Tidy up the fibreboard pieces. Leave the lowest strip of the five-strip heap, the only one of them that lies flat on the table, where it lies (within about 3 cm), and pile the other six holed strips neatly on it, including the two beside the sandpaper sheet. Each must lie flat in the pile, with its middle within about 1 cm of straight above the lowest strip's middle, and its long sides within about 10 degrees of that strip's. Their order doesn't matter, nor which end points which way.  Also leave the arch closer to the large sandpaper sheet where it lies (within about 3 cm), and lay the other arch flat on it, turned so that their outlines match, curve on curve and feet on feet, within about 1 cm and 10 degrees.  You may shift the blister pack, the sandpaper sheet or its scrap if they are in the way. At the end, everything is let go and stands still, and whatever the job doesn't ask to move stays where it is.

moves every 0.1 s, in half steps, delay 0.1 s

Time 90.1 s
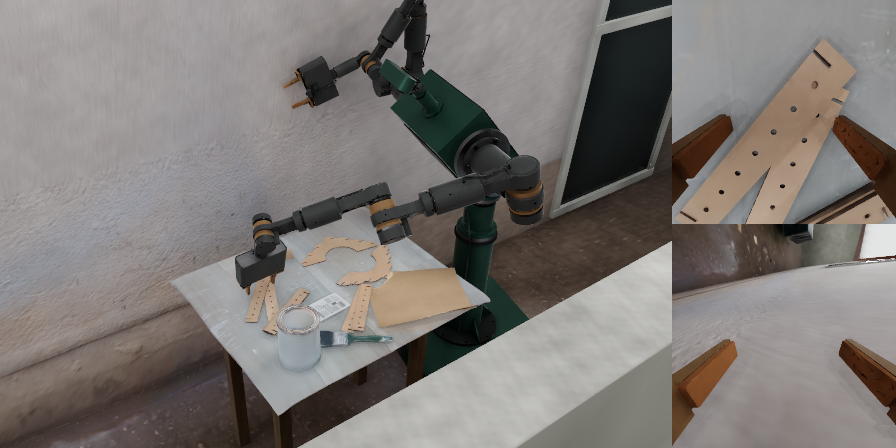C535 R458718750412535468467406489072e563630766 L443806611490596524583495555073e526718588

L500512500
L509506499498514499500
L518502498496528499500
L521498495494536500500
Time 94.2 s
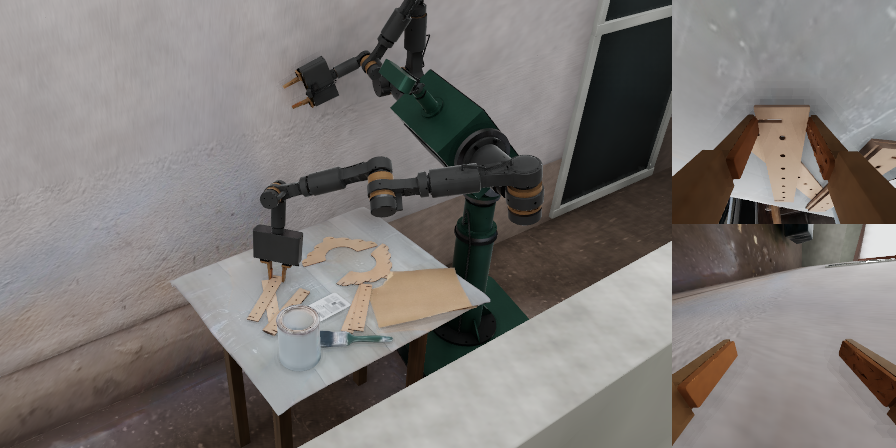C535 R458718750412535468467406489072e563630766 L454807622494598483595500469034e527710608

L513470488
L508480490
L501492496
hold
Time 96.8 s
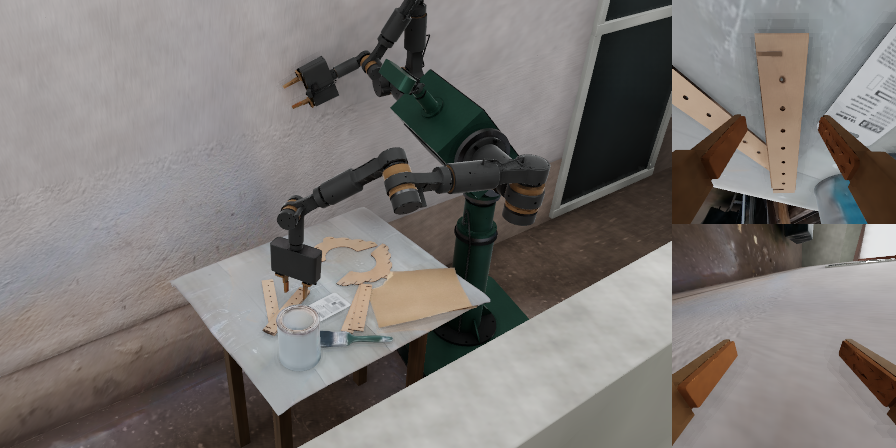C535 R458718750412535468467406489072e563630766 L469801596497600495589501454051e533688576

L493502485506500496500
L498502495
hold
hold
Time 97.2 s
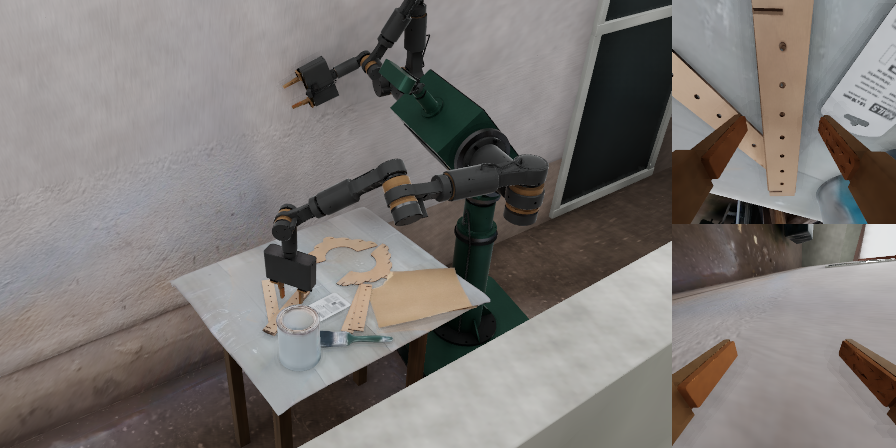C535 R458718750412535468467406489072e563630766 L467802593499600499589500455051e532693572

hold
L501518503
L502534505
L502530505
L502522501
L500514500
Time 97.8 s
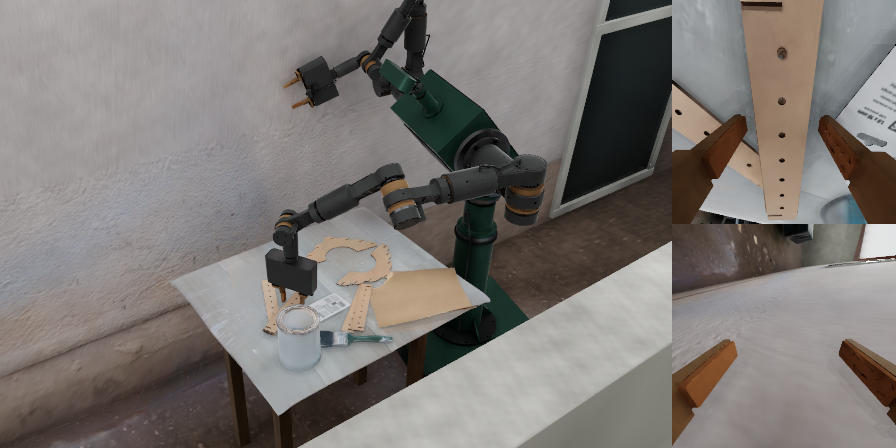C535 R458718750412535468467406489072e563630766 L468807594500600500589500455051e531696572

L500510500
L500506500
hold
hold
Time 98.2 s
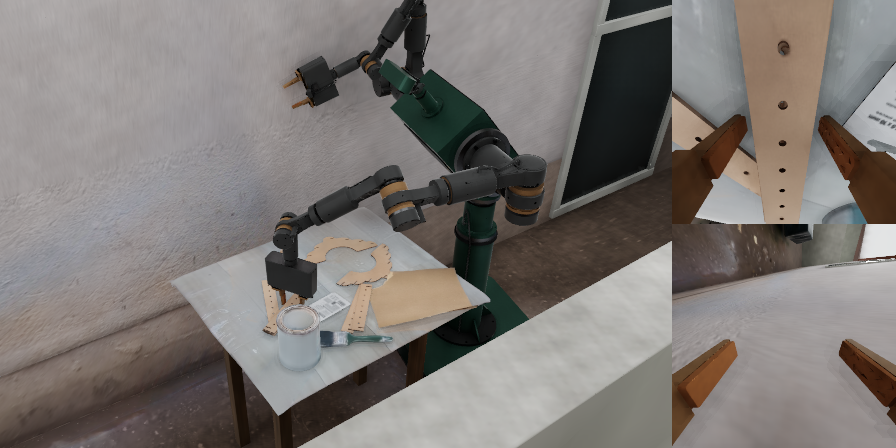C535 R458718750412535468467406489072e563630766 L468809594500600500589500455051e531697573

hold
L501500498500498500460
L500500500500498500460
L500500500500500500460
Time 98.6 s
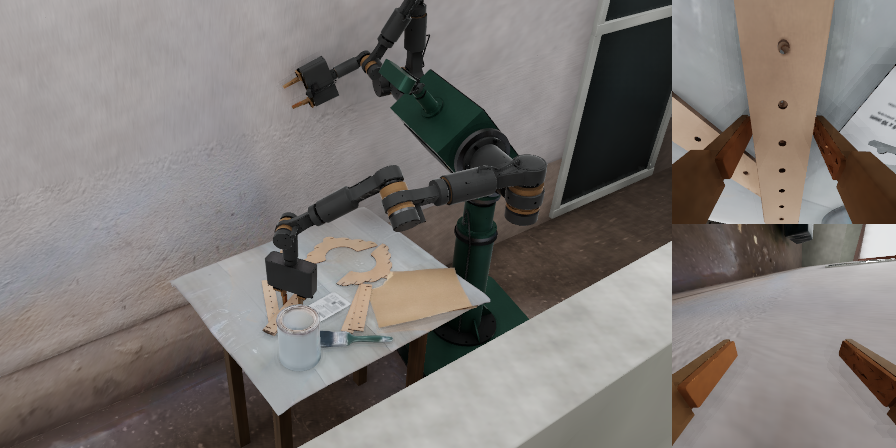C535 R458718750412535468467406489072e563630766 L468809594500600500590500456038e531697573

L501500498500500500467
L500500500500500500467
L500500500500500500467
L500490500
L497480501
L494474506
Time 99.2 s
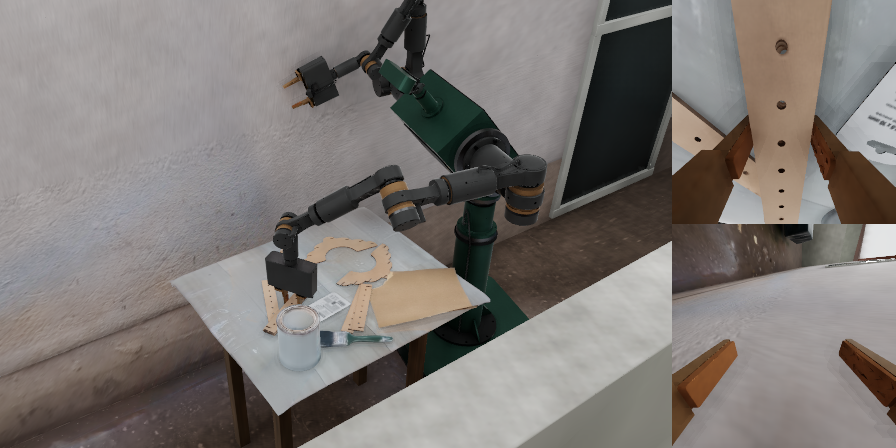C535 R458718750412535468467406489072e563630766 L468809594500600500590500455034e531697573

L488472509
L492484505
L497496501
hold
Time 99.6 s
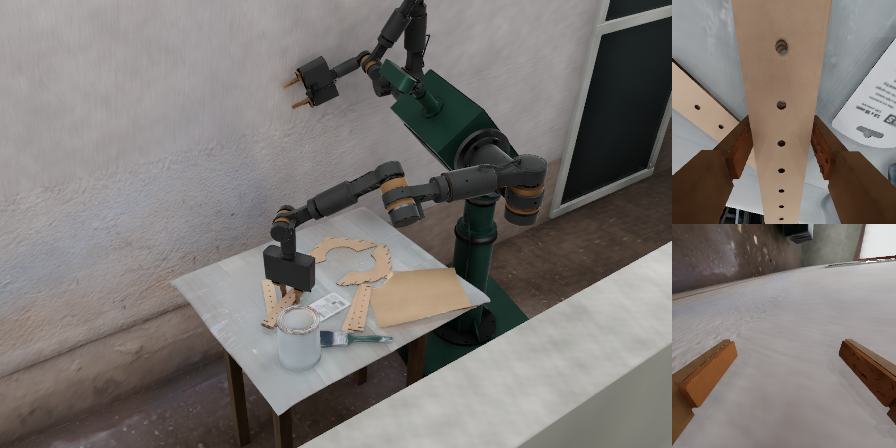C535 R458718750412535468467406489072e563630766 L467804595500600499590500456034e531695574

hold
L488500509500484500490
L475500516500468500490
L458502527503452499490
L449502535503438499490
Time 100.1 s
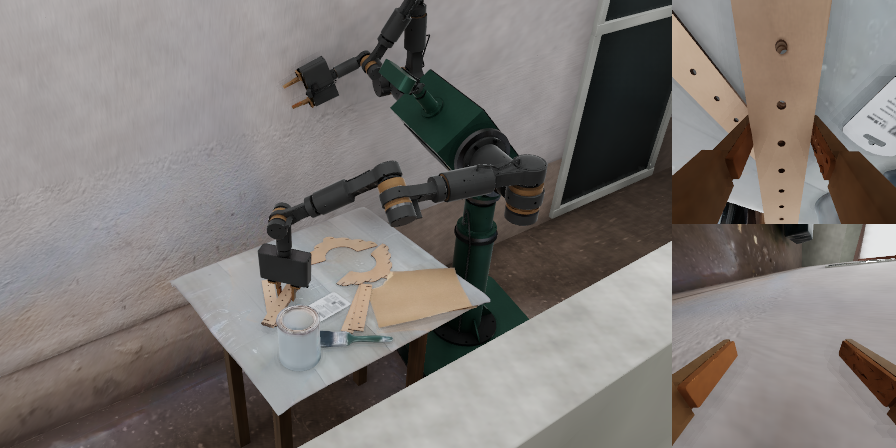C535 R458718750412535468467406489072e563630766 L462803597500600500596500473034e530698578

L451506536500440500490
L456508533500448500490
L472518524502466501490
L484524514502482501490
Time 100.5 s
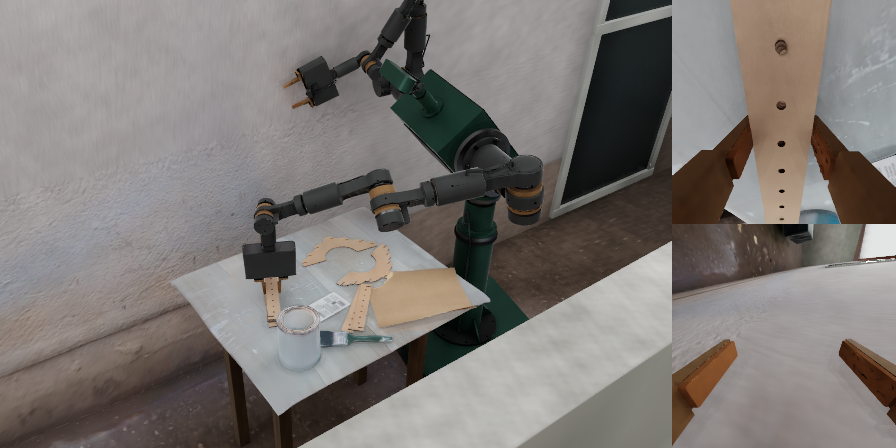C535 R458718750412535468467406489072e563630766 L452804604500600501599500515034e526710590

L496520505501492498490
L499516502
L500508500
hold
